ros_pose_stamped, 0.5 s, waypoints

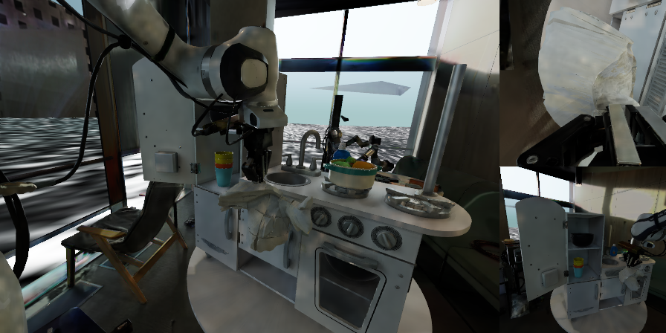R 474 -76 481, 17 3 -99, 98 5 17, 11. Camera 20 -301 660, 85 47 -24, 49 -87 3
pose: {position: {x: 0.4744, y: -0.0755, z: 0.4812}, orientation: {x: 0.685, y: 0.723, z: 0.068, w: 0.050}}
gripper: {position: 0.0108}

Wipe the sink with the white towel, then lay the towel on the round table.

pose: {position: {x: 0.4791, y: -0.0578, z: 0.3024}, orientation: {x: 0.731, y: 0.677, z: 0.075, w: 0.042}}
gripper: {position: 0.0000}
